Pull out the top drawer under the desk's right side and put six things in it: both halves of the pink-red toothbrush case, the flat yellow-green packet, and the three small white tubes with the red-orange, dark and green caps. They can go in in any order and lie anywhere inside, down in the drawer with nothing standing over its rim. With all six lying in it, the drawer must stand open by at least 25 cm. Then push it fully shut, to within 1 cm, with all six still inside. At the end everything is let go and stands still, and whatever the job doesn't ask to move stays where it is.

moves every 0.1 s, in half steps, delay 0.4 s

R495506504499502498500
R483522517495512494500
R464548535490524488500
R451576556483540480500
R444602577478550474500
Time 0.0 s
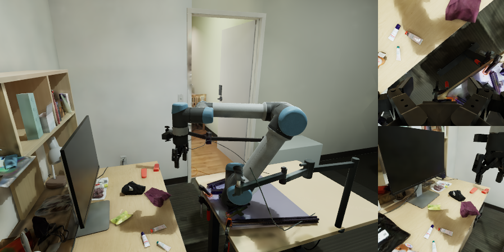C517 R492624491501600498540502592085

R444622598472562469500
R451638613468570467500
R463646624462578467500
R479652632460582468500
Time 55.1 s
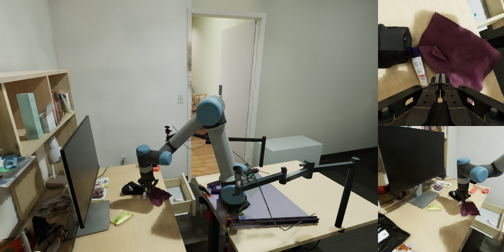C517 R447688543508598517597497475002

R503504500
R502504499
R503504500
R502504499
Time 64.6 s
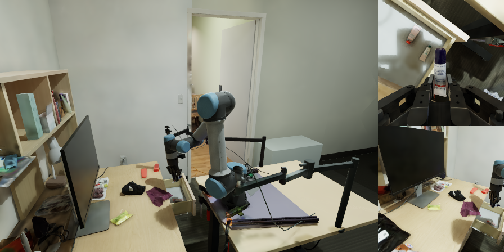C517 R481692566513599493572485432018

R498508504
R490530516498508501490
R481562534498518501490
R472596551497530503490
R469624560496536501490
R473646561494542502490
R479658556496544501490
R490664547496544501490
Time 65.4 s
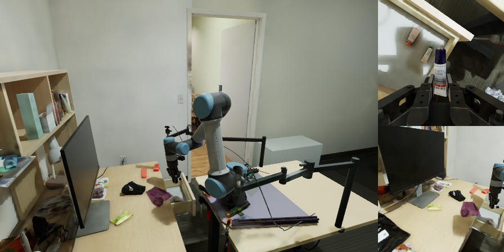C517 R479701571512599490565485426018

R497658537494540499490
R505642525493534501490
R506612516496526501490
R505572509498518501490
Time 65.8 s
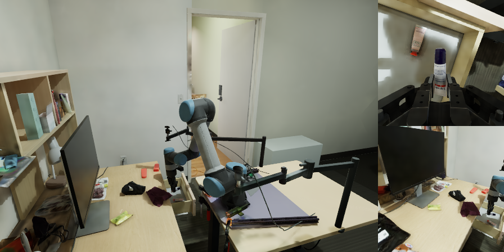C517 R475728581509598485544483412018

R501532504500508500490
R498508504
R497502503
R497500503
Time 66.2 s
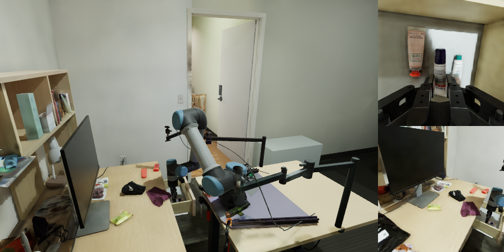C517 R476750584506598481528480406018

hold
hold
hold
R498500501500500500514
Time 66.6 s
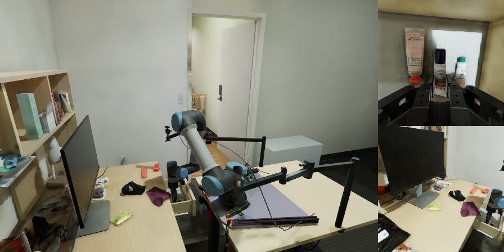C517 R476751584506598480527480406018

R498500501500500500512
R498488501500500500512
R500476500
R500466500
R500470500500500500540
R500476500500500500540
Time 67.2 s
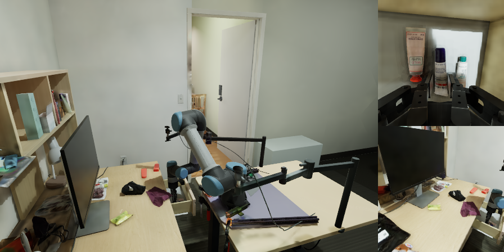C517 R476751584506598480527480406030

R500486500500500500540
R502494499500500500540
R502498499500500500528
R502498499500500500515
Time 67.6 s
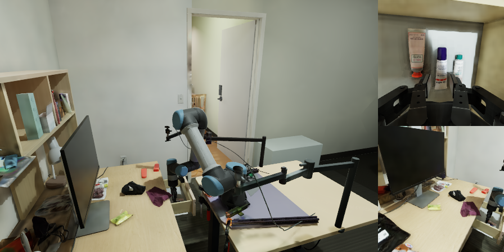C517 R476746584506598480527480406044

hold
hold
hold
R498484504503498497500
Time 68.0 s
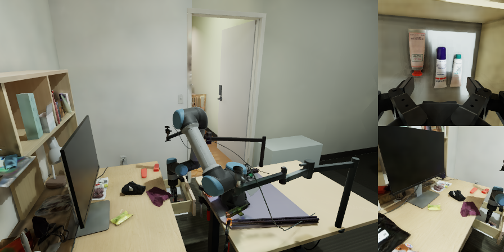C517 R476745584506598480527480406085

R497446515512492493500
R496390529526484484500
R493334539539478478500
R495296535546474475500
R499276527549474475500
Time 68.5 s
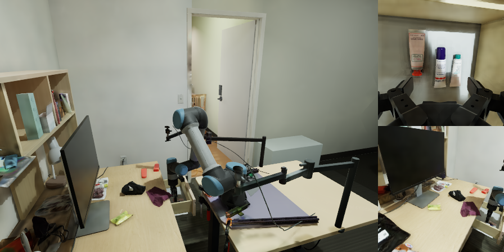C517 R476742585507598482528481406085

R504284515546478477500
R507314505540482483500
R506376501528490490500
R502440499515494496500
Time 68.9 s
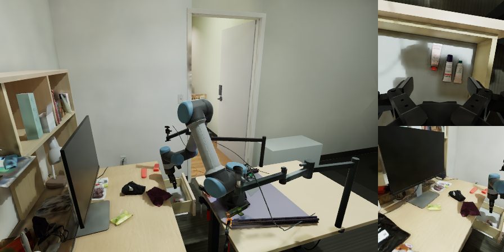C517 R475709591522597510540500409085

R500486500
hold
hold
hold
